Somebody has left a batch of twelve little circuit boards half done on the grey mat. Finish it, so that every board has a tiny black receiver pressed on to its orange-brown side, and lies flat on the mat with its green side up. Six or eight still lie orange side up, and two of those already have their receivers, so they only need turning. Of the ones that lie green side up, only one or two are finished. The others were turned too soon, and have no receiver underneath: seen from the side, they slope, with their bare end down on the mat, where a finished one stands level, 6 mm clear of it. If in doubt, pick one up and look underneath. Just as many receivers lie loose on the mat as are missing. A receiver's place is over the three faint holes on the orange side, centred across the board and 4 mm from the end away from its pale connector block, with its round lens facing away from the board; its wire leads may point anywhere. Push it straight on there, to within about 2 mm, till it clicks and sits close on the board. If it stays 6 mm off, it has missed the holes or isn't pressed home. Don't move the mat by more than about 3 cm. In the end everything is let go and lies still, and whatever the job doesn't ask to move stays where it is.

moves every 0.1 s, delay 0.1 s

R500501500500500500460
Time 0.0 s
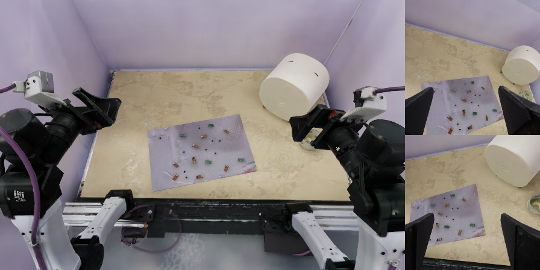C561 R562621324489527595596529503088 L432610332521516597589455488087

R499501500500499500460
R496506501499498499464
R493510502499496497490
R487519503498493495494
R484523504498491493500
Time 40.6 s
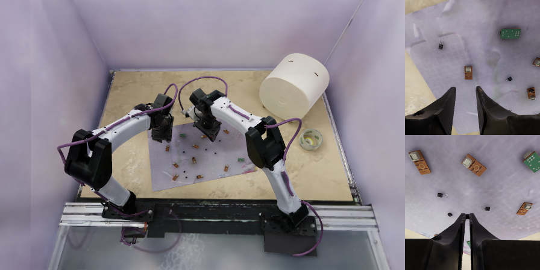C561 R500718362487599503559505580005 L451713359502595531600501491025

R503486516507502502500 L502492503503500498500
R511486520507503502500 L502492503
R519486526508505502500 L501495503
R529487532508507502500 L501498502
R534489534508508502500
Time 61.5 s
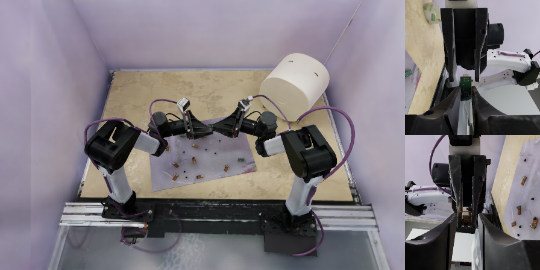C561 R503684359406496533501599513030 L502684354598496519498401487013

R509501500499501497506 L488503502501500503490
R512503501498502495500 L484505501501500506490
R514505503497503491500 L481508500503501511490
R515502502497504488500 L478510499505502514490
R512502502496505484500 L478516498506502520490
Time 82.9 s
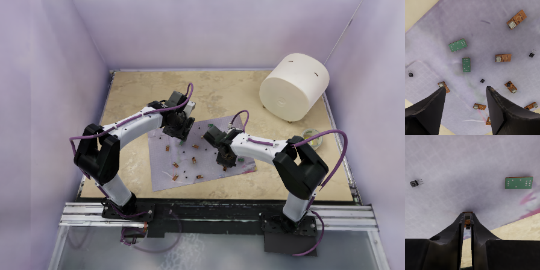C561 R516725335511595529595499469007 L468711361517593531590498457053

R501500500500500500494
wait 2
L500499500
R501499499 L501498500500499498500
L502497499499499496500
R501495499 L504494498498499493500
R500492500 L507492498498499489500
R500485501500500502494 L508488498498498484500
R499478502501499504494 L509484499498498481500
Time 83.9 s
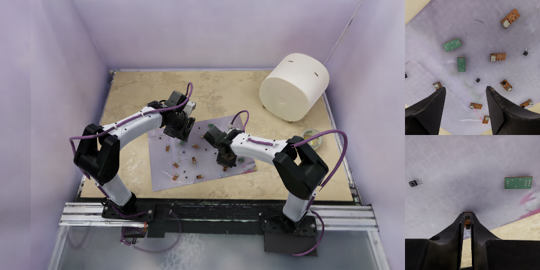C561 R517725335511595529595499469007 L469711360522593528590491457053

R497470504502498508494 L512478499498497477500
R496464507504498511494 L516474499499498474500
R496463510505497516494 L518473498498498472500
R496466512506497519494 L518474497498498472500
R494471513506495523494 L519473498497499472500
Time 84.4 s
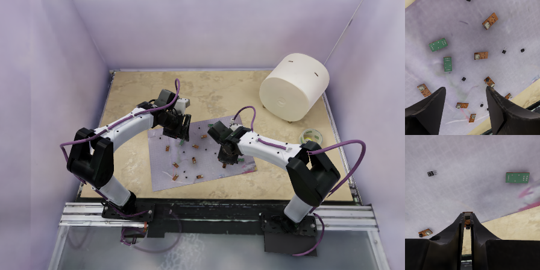C561 R516715336497594533595513471007 L472707359544587524587467463053

R491474514507494526494 L520473498498499471500
R487474516508493528494 L520472498498499471500
R484472518509492530494 L519471497498499471500
R481470519510491532494 L520469498499499470500
R480469520511491532494 L520468499499499470500
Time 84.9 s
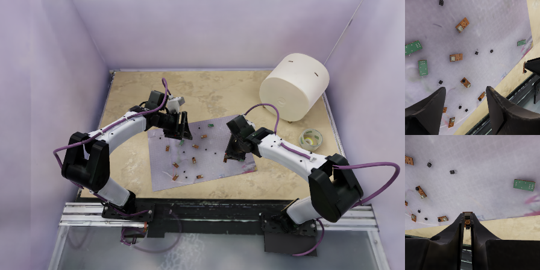C561 R516709340470588537588541476007 L476703357565573521575441470053

R480467520512491533494 L520468499500499470500
R479465520513491533494 L519467500500499470500
R479463520514491534494 L519466500500499470500
R480460521514491534494 L518464500501499470500
R480458521515490534494 L518463501501500470500
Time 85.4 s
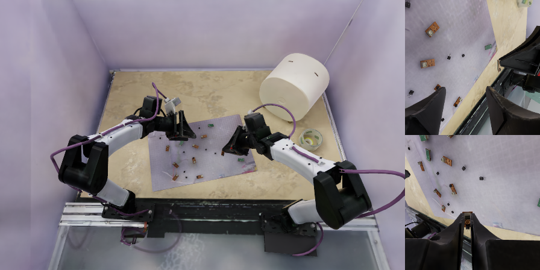C561 R514705345441570542571569484007 L482699355583552521556420479053

R480456521515491535494 L517462500502500470500
R480458520514491535494 L517461501502500469500
R481462518513491534494 L516462501502499470500
R483463517512491534494 L516464501502499471500
R485460516513491533494 L515467501502500472500
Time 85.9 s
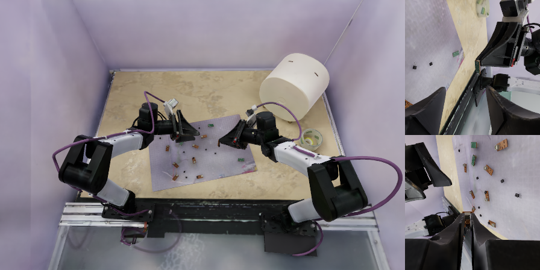C561 R509697352420540544543590496007 L487692355594526524530405486053

R486459515514491532494 L515469499502500474500
R486458514514492530494 L515469498503501476500
R488461510513493526494 L515470496504501480500
R490464507512494522494 L513472497505500483500
R493468504511495517494 L512477498505500488500
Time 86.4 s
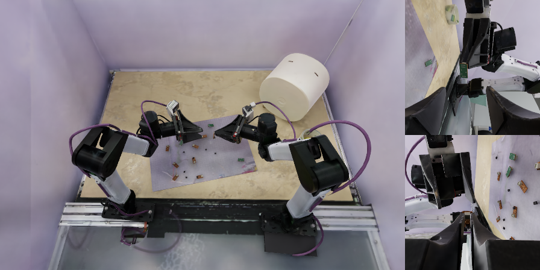C561 R505691357410511542515599505007 L492688354597504524507401491053

R494472502510496513494 L511483500505499491500
R495477501508497509494 L511488501504499494500
R495481501507497506494 L511491502504498496500
R497485501505498504494 L511492503503498497500
R497489502504498503494 L512492504504498498500
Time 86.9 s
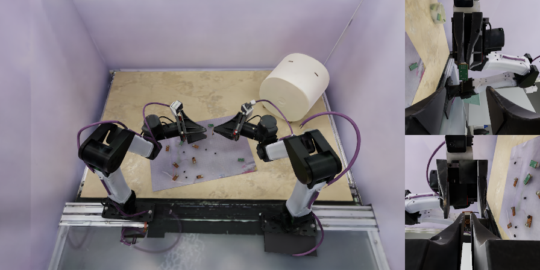C561 R504686358409501541506599510007 L496685352597498523501400490053

R498490502504498503494 L509492505504498498500
R498490502504498503494 L509492506504498498500
R498491503504498502494 L510492507504498498500
R498492503503499502494 L509492507504498498500
R499494502 L509492507504498498500
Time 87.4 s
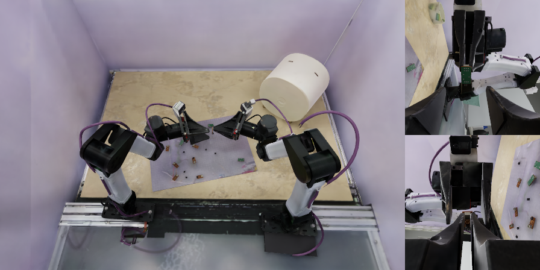C561 R503684358408498540504599513007 L499685352597498523500400490053

L508492507504498498500
L508492507504498498500
R500502500 L508492506504498498500
R500502500 L506492506504498499500
L505492507504498499500
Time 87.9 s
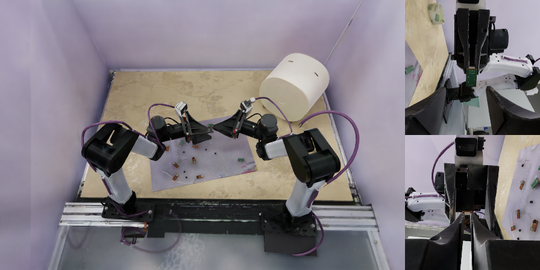C561 R503683358408497539503599514007 L500685352597498524500400490053

L504492507504499499500
L504492507504499498500
L504492506504499499500
L503495505504499499500
L502497503
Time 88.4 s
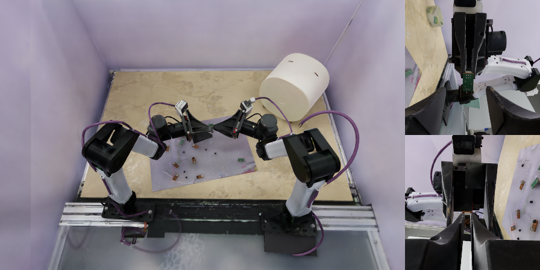C561 R503683358408497539503599514007 L501684353597497524499401489053

hold
hold
hold
hold
hold
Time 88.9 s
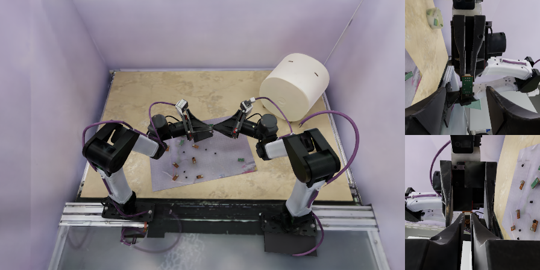C561 R503683358408497539503599514007 L502684353597497525500401488053

hold
hold
hold
hold
hold
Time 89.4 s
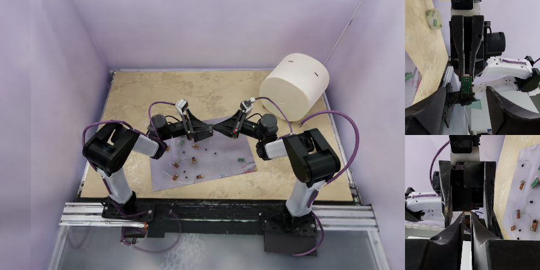C561 R503683358408497539503599514007 L502683354597496525499401486053

hold
L500500499499500500460
L500500499499500500460
L500500499499500500460
L499500500499500500484
L499500500499500500488
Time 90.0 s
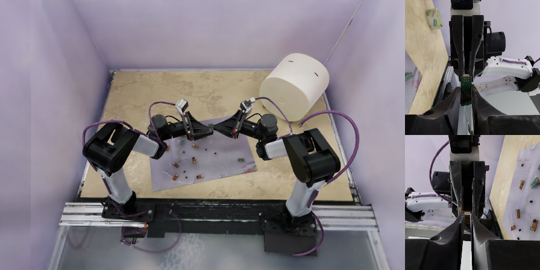C561 R503684358408497539503599514007 L502684353597496525499401486013

L499500500499500500488
L500500499500500500488
L499500500
L499500500
L499500500
L500499499
R500501500500500500522 L500499499
R500501500500500500522 L500500499
R500501500500500500520 L499499500
L499499500
L500500499
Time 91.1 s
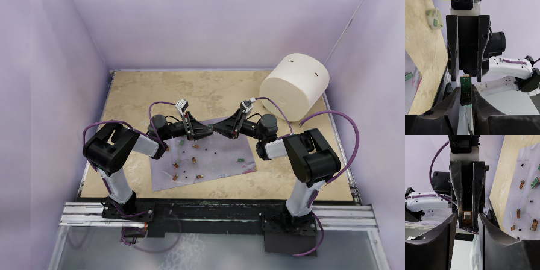C561 R503684358408497539503599514028 L502684353597496525499401487013

L500500499
hold
R501500500 L499499500
L498499500
R504499500501500499512 L496500500
R506499499501499499512 L493501500
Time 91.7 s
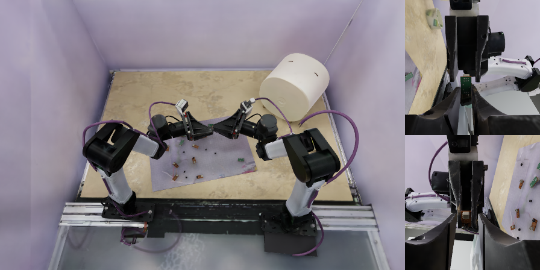C561 R503684358408498539503599513031 L502684353597496525499401487013

R510500498503498497509 L490503501500500503490
R514501497504497496500 L485504503500499506490
R518503497506495493500 L481509504500499511490
R518502494508492490500 L479512504500499515490
R517503491512489487500 L480519504500499521490
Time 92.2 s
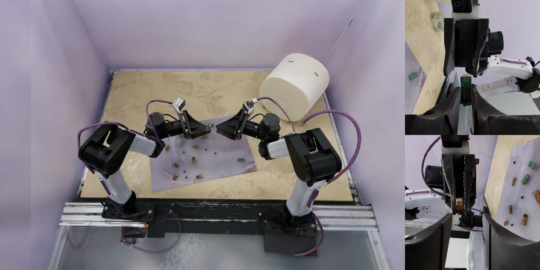C561 R508688358407503537509599514040 L498683356596501527505401485013

R515500490515486485500 L482526506499499525490
R513500491518484483500 L484529508499499529490
R513501491519482481500 L485531510499499531490
R513505489518482480500 L483534511498497532490
R514509485517481480500 L481537510498497533490
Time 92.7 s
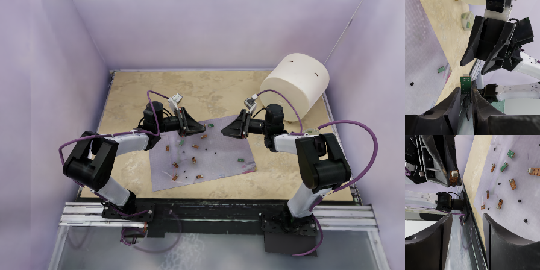C561 R512691357405518524526591534040 L494689360591527530533407483013

R514511482516481480500 L480537508498496534490
R515512480515481480500 L480535507498497534490
R515510480515482480500 L481533507499497534490
R516511481515483479500 L482533506499497534490
R515514482514483479500 L482537505498497534490
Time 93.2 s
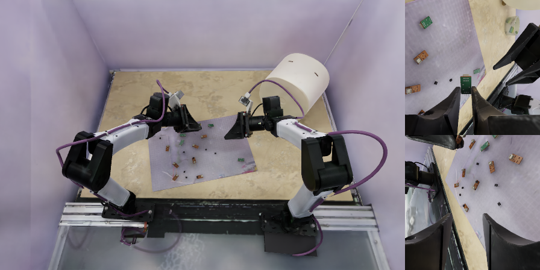C561 R516697353408538511538574556040 L489697365574556536564425484013

R515515482514483478500 L480541506496497535490
R514515483514483478500 L479541506496497535490
R514516484514483478500 L479538507497496535490
R514516485514483478500 L480535505498497534490
R515514488514483478500 L480534504498497533490
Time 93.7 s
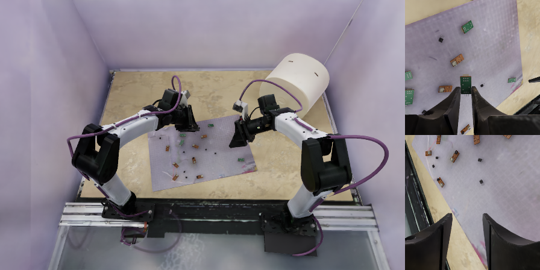C561 R521704348420560503542552574040 L485707369548579539587453487013

R514512489515484479500 L481533503498497532490
R514510490516484479500 L481533502497496530490
R514509491516484479500 L483531499497497528490
R515508490516485480500 L484529497497497525490
R515509489515486480500 L485526496497498522490
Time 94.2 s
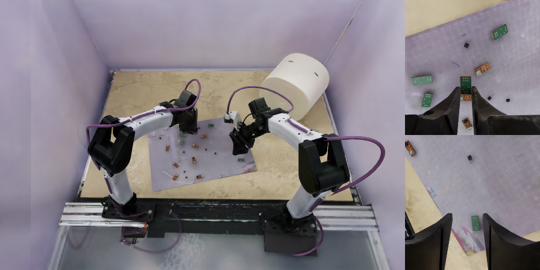C561 R524712345438578500535528589040 L483717370521589539598482489013

R515511489515487481500 L486523495497498519490
R512512493514488482500 L488519496497498516490
R509512497514489484500 L489516496497498513490
R506511502514491487500 L491513497497498510490
R504510505513492489500 L492511497497499507490
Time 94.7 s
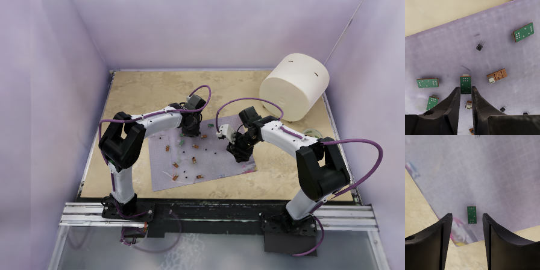C561 R527720340457590502524510597040 L481722370508592539599496490013

R503504506510495493500 L493509497497499506490
R501502506508496495500 L494507497498499505490
R501502505506497496500 L495507498498499504490
R501503502504498497500 L495507498498499504490
R501505499502498497500 L496507498498499504490
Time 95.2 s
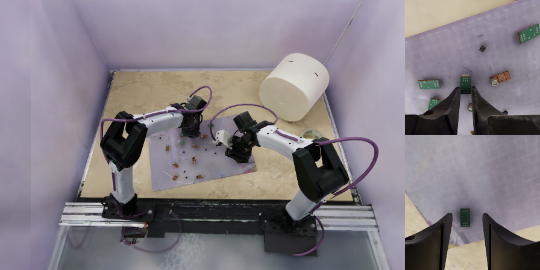C561 R527723341464593507518500598040 L481723370507592539599497490013

R501506498501499497500 L496507498498499504490
R501506497 L496507498498499504490
R502507496498499498500 L496507498498499504490
R502505496498500498500 L496507498498499504490
R502504496 L496506498498499503490
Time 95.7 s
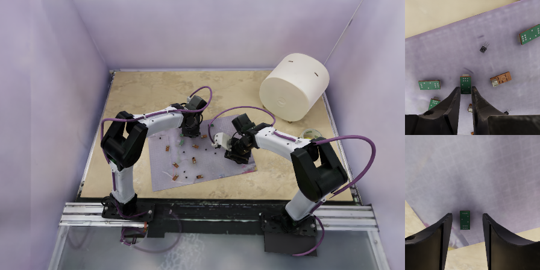C561 R528725340466594507517499599040 L481724370506592539599498490013

R502502497 L497503497498499502490
R501501496498500499500 L498500498
R501500496 L499499499
R501500497
R501500497
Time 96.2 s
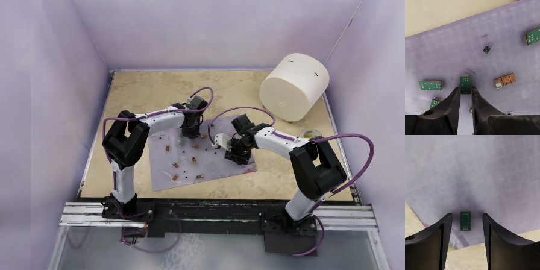C561 R528725340466594507517499599040 L480725370504593537600500491013

R501500497
R501499497
R501499497
R500499498
hold
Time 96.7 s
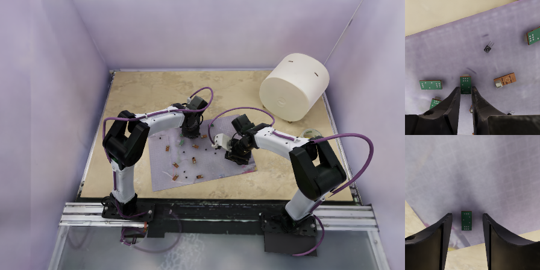C561 R528726340467594506517500599040 L480725370503593537600500491013

hold
R499498500
R499498500
R499498501
R499498501
R498499502
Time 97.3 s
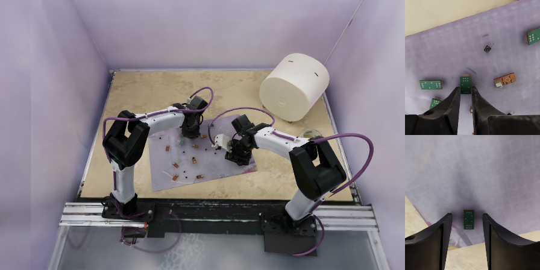C561 R529725339468594505516501599040 L480725370503593537600500491013

R498499502
R498499502
R499499502
R499499502
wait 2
R499500501501500501460 L500500500500501500514
R499500501501500501460 L500500500500501500514
R499500501500500501474 L500500500500501500513
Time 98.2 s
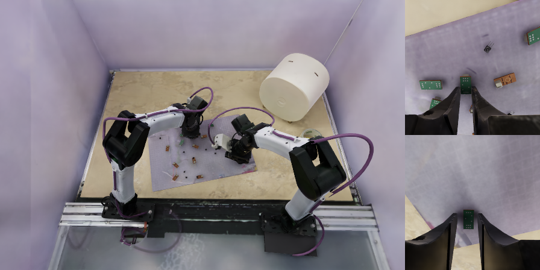C561 R528725339467594505516500599013 L480725370503593537600500491024

R499500501501500500488
R499500501500500500488
R499500501500500500488
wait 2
R499499501 L500499500
R499495501 L500496500
R500492500 L500492500
R500487499499501502490 L501485499500500499528
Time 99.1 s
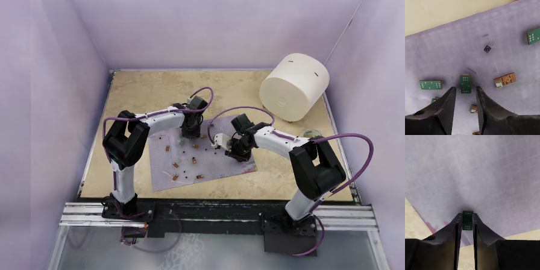C561 R528724341467594506516499599013 L480725370503593537600500491025

R501483497498502502490 L501478499500500499528
R500477496496504505490 L502470499500500496520
R497471497495506508490 L502464498501501494500
R496468498493510512490 L502460496501501489500
R495467500491513515490 L503456495502501485500
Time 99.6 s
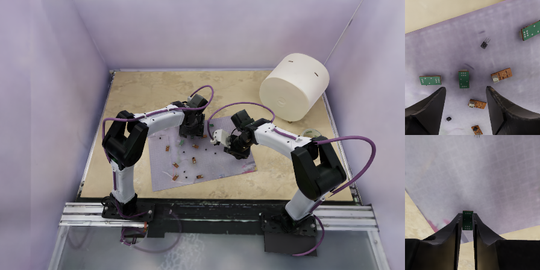C561 R526719342462592505519502598013 L481721368506593535599497490053

R494470499489515519490 L503458495502501481500
R491472498487515521490 L501465493501501480500
R490474498486516523490 L502474490500502479500
R487473499487516524490 L505477491500503477500
R485472501487517525490 L508476492501503475500
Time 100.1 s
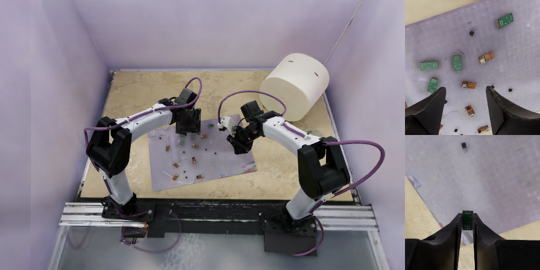C561 R524712345444583503535520591013 L481711366525590534597477490053

R484472503488517525490 L510473494502503474500
R484472505489517526490 L511470495503503473500
R484472505489517526490 L512469495503503472500
R485474503489517527490 L512470494503503472500
R486475501489517527490 L513470494502502472500
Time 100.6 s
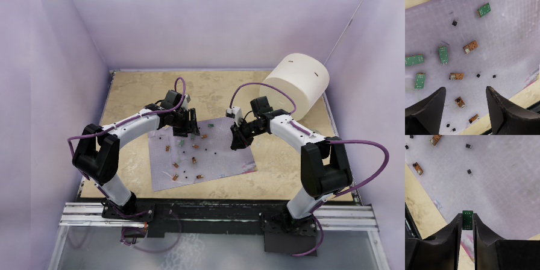C561 R520706348426566508546542578013 L482707363549581532587453488053

R486474502489517527490 L513469494502502471500
R486471504490516527490 L514468494502502471500
R486470506491516527490 L513467494502503471500
R486470507491516527490 L513465494503503471500
R487469507491517526490 L513465494503503471500
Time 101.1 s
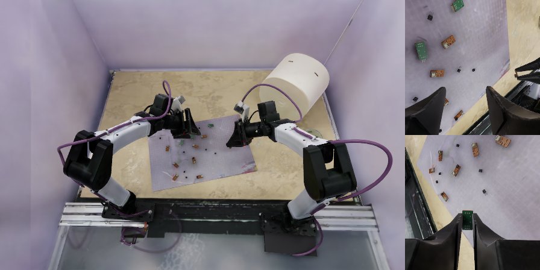C561 R515702349413546517547566559013 L485703360569566530571431488053

R487468509492517526490 L512464493503503471500
R488466509493517526490 L512463493503504471500
R489465510494517527490 L511462493504504470500
R489465510495517527490 L510462493504504470500
R488466510495518526490 L509462492504504470500
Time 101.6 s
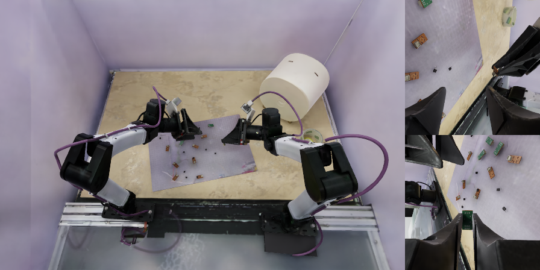C561 R511696352408525532537584539013 L487698358585545529549413490053

R489470511494519525490 L509461492505504471500
R489473511492519525490 L509462493505504471500
R491474511492520524490 L508466493504504473500
R492474512492521524490 L507470493503504474500
R493475511494520523490 L506471492503504476500
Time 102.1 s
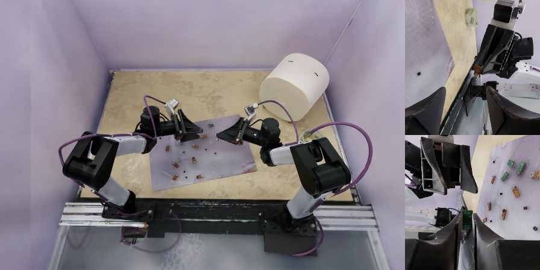C561 R506691354412507547520595523013 L491691356594518528522403490053

R494476510494519521490 L506470492504503478500
R497480510496517518490 L507472491505503482500
R499481509497516515490 L507475491505503485500
R502485508499513511490 L509480491504503489500
R504490506499510508490 L510485492503502492500
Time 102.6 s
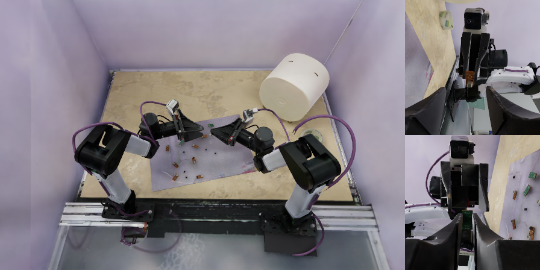C561 R501686356419496558505599514013 L493686355596500527503401488053

R506493505500508506490 L510489493502501495500
R506496503500507504490 L510491496501500497500
R505497501501505503490 L510493498
R505497500501504502490 L510494500
R506497500502504502490 L508494501
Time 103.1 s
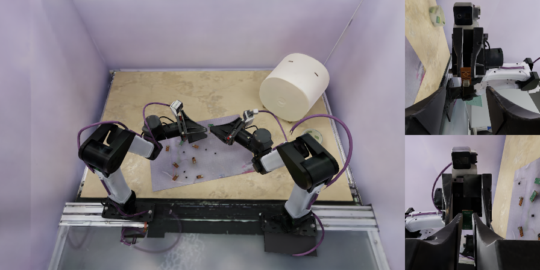C561 R501685357421494562502599513013 L497685352597497524500401487053

R506498500502504502490 L508495502
R505498500501503501490 L508495503
R503498500 L509494504
R502499500 L509494503
L507494504
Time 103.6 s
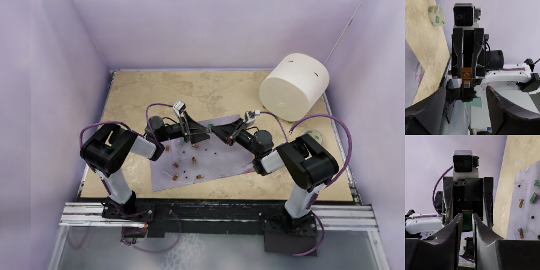C561 R502685357423493564502599513013 L499685352597497524500401487053

L506495504
R500498500 L504495504
R500498500 L504495503
R499498499 L503495503
R499498499 L503495503
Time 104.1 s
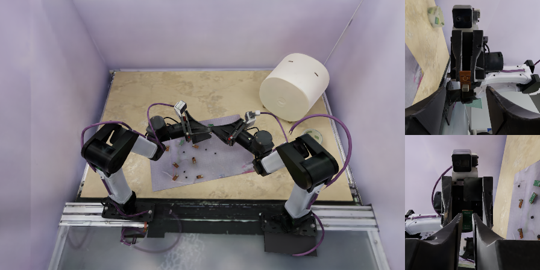C561 R502685357424493564502599513013 L500685352597497525500401487053

R499498499 L503495503
L502495503
R500498500 L502496502
L501498501
hold
hold
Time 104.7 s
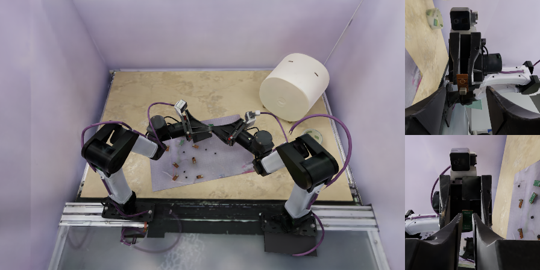C561 R502685357424493564502599513013 L501684353597496525500401486053

hold
hold
hold
hold
hold
L500499500501501500460
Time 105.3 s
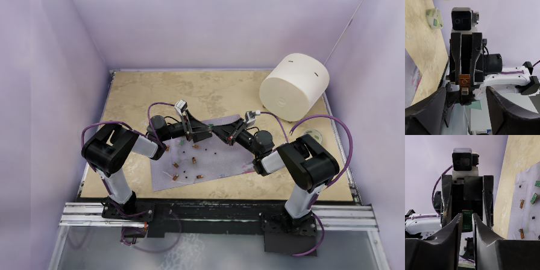C561 R502684357424492564501599514013 L501684353597496525499401487053

L500499500501501500460
L500499499501501500460
L500499499501500499484
L500498500501500499488
L500498500501500499488
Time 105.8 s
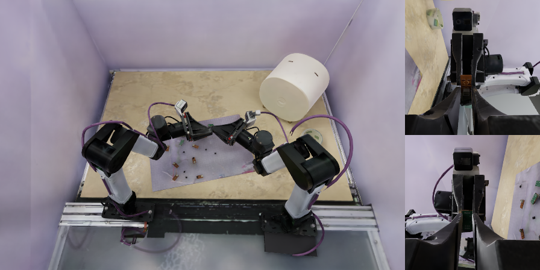C561 R502684357424492564501599514013 L501684353597496525500401487012

L499498499501500499488
L499498499
L500498500
hold
L499498499
L499498499
hold
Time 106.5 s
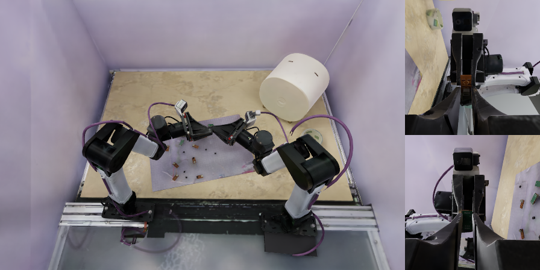C561 R502684357424492564501599514013 L501684353597496525499401487013

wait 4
R500501500500500500516
R500501500500500500516
R500501500500500500515
L500503500
L500504500
L500504500
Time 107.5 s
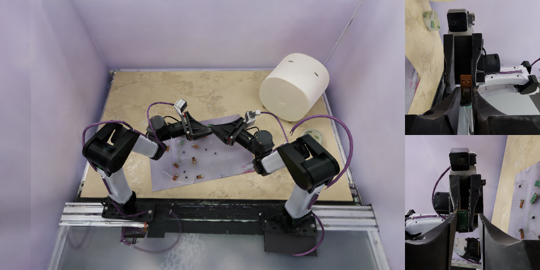C561 R502684357424492564501599513028 L501683353597494525498401485013

L500504500
L500504500
R501500500 L499504499
R503500499 L496504500
R505500498 L494504501498501503490
R508501496 L490505502500502505490
R511501494 L485505505501502506490
R514501494 L481505509505502510490
R514500493 L481507511508504513490
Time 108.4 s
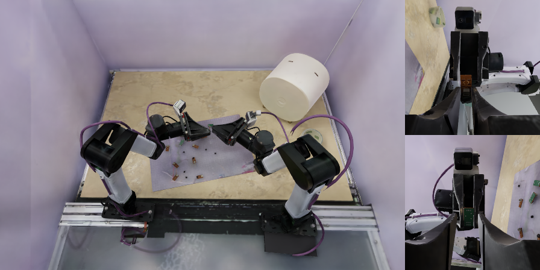C561 R504685357424493564502599512028 L497685354597500525503401488013

R511496493 L482510513510506518490
R508494493 L484512516512508521490
R506493493503499501500 L485517517512509524490
R505492494503500502500 L485522515511510527490
R505492494503500502500 L484527514510510528490
